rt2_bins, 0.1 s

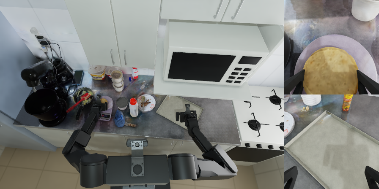R 424 -336 165, 77 6 -64, 8 -100 0, 100. L 580 304 62, 76 -8 -65, -10 -99 0, 74. Camera -117 -19 1274, 54 -1 -84, -3 -100 0

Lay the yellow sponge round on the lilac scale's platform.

0 128 128 128 128 128 128 0 128 128 127 128 128 128 66
